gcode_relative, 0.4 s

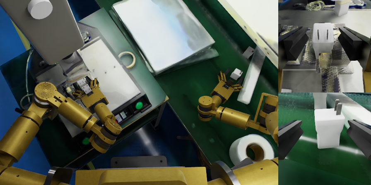R 535 -542 45, 70 -61 -37, -66 -75 0, 70. L 435 258 248, 68 46 -57, 55 -83 -1, 51. Camera 12 3 1337, 32 -1 -95, -3 -100 0

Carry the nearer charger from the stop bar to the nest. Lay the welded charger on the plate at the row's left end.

T1 G91 G1 X-0.9 Y-0.2 Z-0.5 A0.1 B0.1 C0.1 S30.9
T2 G91 G1 X0.2 Y-0.3 Z0.0 A0.0 B0.0 C0.0 S11.1
